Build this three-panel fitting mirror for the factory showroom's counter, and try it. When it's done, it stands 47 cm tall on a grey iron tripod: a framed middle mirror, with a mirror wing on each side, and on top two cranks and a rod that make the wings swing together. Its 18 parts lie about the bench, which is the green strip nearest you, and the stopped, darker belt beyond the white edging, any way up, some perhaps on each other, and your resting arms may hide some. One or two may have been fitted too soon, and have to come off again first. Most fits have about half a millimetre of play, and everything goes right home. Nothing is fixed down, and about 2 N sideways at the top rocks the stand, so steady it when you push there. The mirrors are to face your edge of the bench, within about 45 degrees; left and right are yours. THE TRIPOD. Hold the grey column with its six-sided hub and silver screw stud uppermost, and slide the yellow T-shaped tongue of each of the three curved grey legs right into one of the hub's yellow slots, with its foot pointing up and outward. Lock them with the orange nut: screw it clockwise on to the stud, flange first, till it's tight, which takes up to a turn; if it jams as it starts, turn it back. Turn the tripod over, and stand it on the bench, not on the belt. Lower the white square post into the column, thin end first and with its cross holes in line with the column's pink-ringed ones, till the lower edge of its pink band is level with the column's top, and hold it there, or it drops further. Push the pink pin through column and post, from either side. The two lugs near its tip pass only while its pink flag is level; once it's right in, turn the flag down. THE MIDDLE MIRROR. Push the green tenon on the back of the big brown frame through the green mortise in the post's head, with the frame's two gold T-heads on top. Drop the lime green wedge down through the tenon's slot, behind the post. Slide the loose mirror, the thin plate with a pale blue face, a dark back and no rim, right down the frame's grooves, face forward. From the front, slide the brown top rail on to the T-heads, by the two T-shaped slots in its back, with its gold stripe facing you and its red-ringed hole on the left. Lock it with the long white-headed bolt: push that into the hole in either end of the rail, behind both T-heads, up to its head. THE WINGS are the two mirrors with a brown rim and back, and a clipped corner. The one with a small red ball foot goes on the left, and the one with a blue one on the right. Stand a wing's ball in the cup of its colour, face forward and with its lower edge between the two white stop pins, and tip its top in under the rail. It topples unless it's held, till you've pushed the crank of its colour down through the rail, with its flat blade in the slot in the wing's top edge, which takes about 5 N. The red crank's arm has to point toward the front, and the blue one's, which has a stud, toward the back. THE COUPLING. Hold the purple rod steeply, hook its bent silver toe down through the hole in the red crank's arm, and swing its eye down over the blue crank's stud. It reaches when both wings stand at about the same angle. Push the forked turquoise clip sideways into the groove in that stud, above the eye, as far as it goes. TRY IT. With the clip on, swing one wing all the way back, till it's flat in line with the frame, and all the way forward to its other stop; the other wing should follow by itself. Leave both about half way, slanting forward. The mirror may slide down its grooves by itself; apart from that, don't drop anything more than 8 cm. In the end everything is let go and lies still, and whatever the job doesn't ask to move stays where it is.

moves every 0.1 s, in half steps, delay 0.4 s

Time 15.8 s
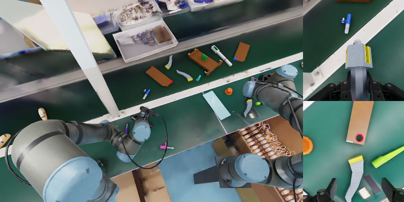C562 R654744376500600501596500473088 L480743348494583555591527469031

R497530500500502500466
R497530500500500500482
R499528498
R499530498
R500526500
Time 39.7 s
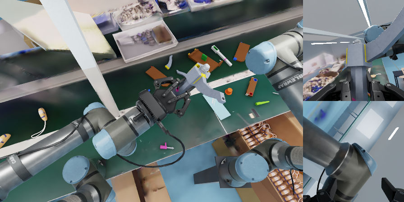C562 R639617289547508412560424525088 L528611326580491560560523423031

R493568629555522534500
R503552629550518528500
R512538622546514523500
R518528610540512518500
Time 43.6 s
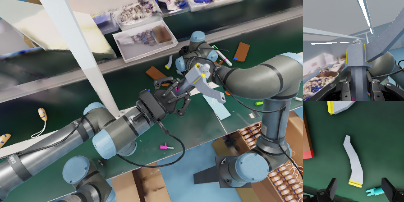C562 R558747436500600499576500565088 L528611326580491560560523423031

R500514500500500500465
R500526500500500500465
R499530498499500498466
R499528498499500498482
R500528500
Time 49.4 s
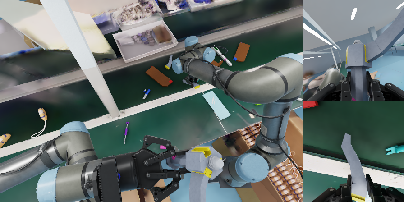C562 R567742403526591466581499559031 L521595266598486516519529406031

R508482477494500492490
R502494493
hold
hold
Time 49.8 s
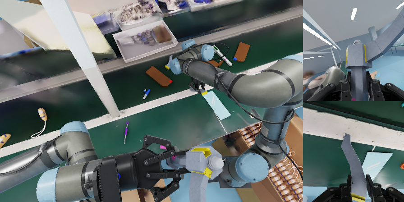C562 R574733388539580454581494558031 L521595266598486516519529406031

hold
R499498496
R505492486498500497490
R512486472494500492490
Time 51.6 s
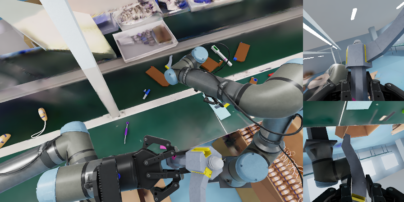C562 R595697348574523437567470568031 L521595266598486516519529406031

R525334470478476442490
R515332479478476442490
R503336490477474445490
R494342499478474446490
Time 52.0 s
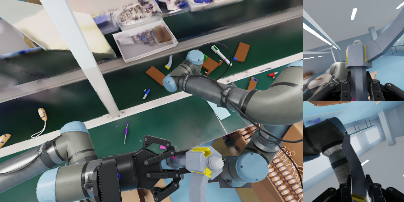C562 R603669337582486444547460579031 L521595266598486516519529406031

R483350510480472448490
R475360516481472450490
R465370520480470453490
R459384522481472457490
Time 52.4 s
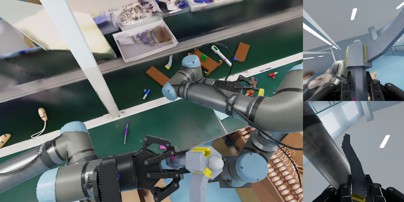C562 R604640335578450462518461590031 L521595266598486516519529406031

R456396525481474460490
R454410526483476463490
R454422526484478467490
R455436523486480473490
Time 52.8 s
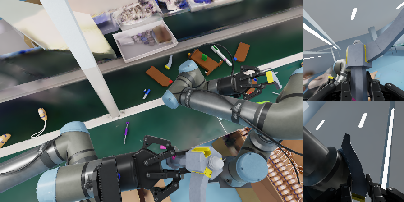C562 R599616338564425483491471595031 L521595266598486516519529406031

R460448519488482477490
R467460516490486483490
R477472512493490488490
R485484506495494494490
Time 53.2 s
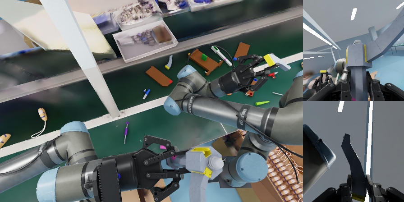C562 R590601343548412499473485595031 L521595266598486516519529406031

R494494502
hold
hold
hold
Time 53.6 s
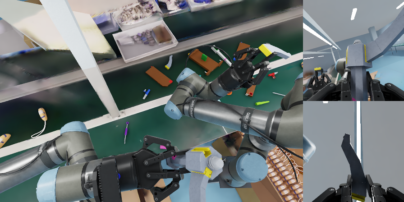C562 R585595346540408507465492593031 L521595266598486516519529406031

hold
R497496500500500497490
R490486497501500494490
R481472491500498490490
R471458487499496486490
R460446482499494481490
R450436479500494476490
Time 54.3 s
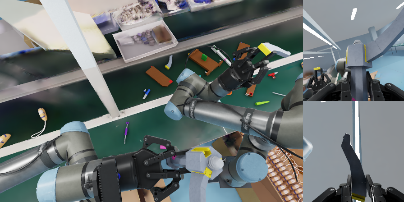C562 R585594346538408507464493593031 L521595266598486516519529406031

R442428475502492472490
R433422469502490469490
R425418465501488464490
R419418460502486462490
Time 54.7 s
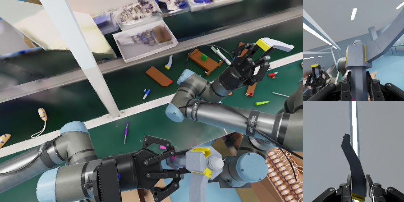C562 R578585343528404509461498592031 L521595266598486516519529406031

R414420456504486458490
R409424450505482456490
R406430445504480455490
R404440439505478452490
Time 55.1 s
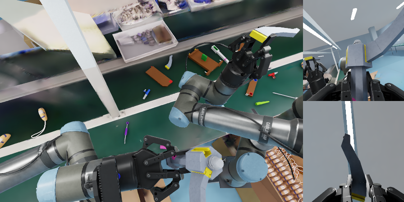C562 R565571337505401510455506589031 L521595266598486516519529406031

R405448433505476452490
R410458427506474451490
R415470424507472452490
R421482419507470452490
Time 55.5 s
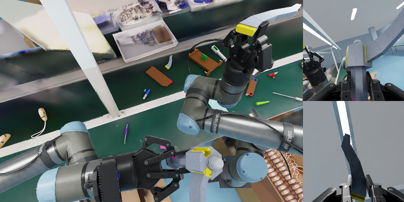C562 R548558328476403506448518584031 L521595266598486516519529406031

R428494414507468452490
R438502412506468451490
R450512410507468452490
R460520411507468455490
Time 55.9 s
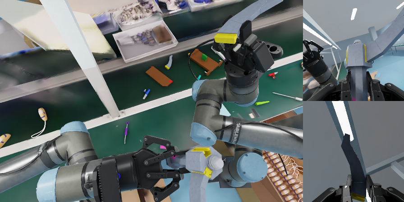C562 R532552315448415496442531576031 L521595266598486516519529406031

R471528412505468459490
R479532417505470459490
R488536419505470462490
R496536424504472465490
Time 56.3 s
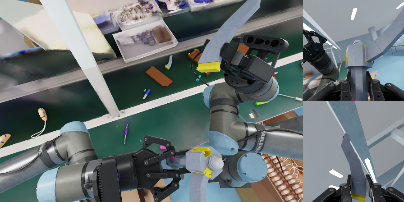C562 R522554299427434480440546565031 L521595266598486516519529406031

R504538430504472468490
R510534439503476470490
R511532447501478474490
R513526453502482479490
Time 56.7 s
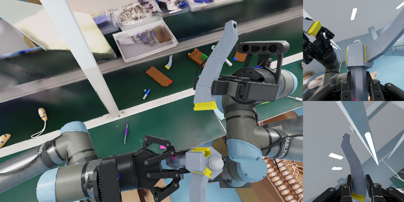C562 R519560285419454464442559555031 L521595266598486516519529406031

R511524465501486484490
R510516473502490489490
R508508484500494493490
R504504492
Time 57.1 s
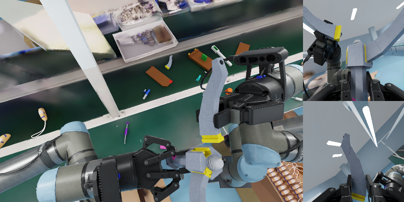C562 R520566275418469452445569548031 L521595266598486516519529406031

hold
hold
hold
hold
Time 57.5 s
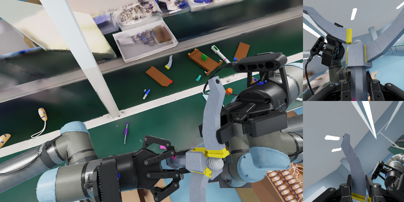C562 R522568271419474448448572546031 L521595266598486516519529406031

R502502499500498503490
R503508500
R501512502501498504490
R500512503
R497510502
R494508502
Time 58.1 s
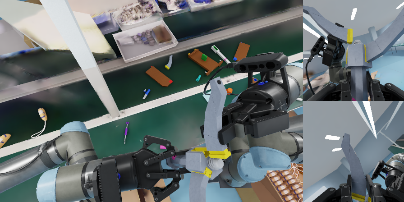C562 R522569271419473447446571545031 L521595266598486516519529406031

R494506502
R496506501
R497506502
R497506502
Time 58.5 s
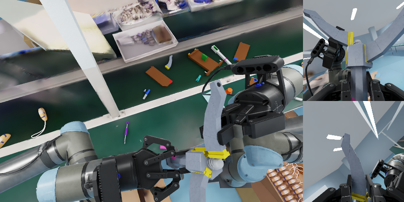C562 R522570271420472447445570546031 L521595266598486516519529406031

R497506502
R496506501
R496506501
R494506502
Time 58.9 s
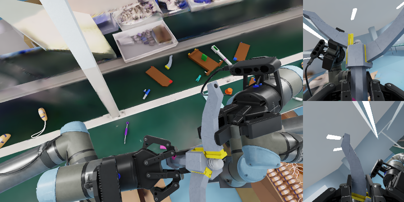C562 R522571272420472447445570546031 L521595266598486516519529406031

R497506502
R497508502
R497508502
R496506501
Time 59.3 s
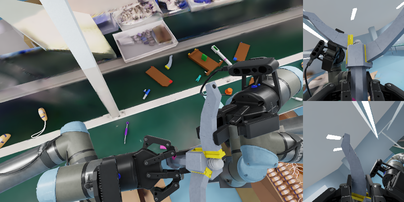C562 R521572272420472447445570546031 L521595266598486516519529406031

R496506501
R496506501
R497506502
R498504501
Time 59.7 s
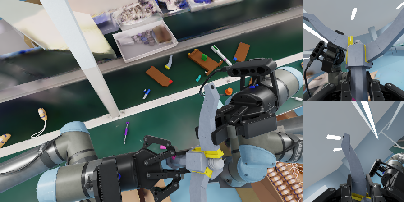C562 R521573272420472447445570546031 L521595266598486516519529406031

hold
hold
hold
R498502501501500502490
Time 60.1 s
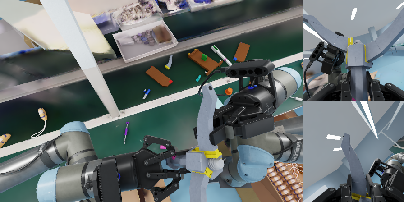C562 R521574272420472447445570546031 L521595266598486516519529406031

R498502501501500504490
R497506502
R496508501
R494510502
R496508501
R495508504
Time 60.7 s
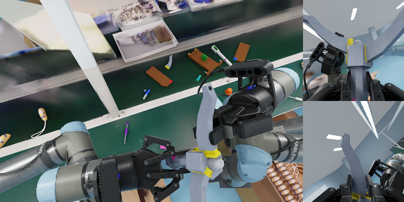C562 R520574272421471447444569546031 L521595266598486516519529406031

R497508502
R497508502
R497506502
R497504502
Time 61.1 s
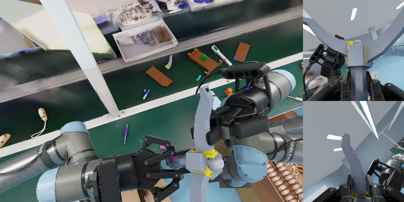C562 R520576272421471447444569546031 L521595266598486516519529406031

R497504502
R498504501
R497506502
R497506502
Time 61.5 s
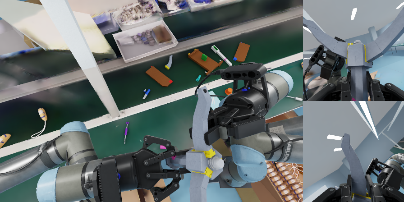C562 R519577273421471447444569546031 L521595266598486516519529406031

R497506502
R497506502
R497506502
R497506502
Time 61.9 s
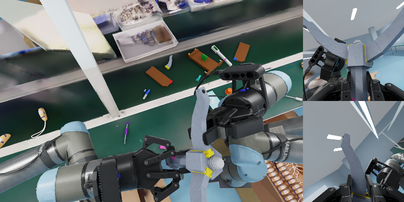C562 R519578273421471447444569546031 L521595266598486516519529406031

R498504501
hold
hold
hold
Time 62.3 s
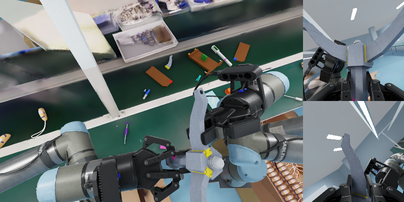C562 R518578273421471447444569546031 L521595266598486516519529406031

hold
R498500501500500500514
R498500501500500500514
R500500500500500500514
R500500500500500500509
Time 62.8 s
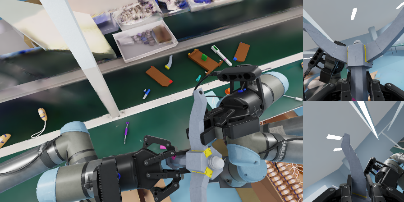C562 R518579273421470447444569546031 L521595266598486516519529406031

hold
hold
hold
hold
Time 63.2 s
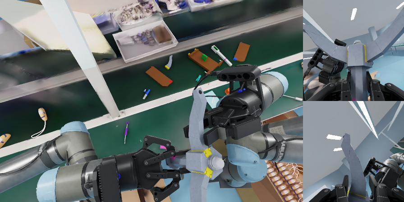C562 R518579273421470447444569546045 L521595266598486516519529406031

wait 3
R504500502
R507502502
R509502506
R508504504
R506504505
R505504504
R506504505
R505504504
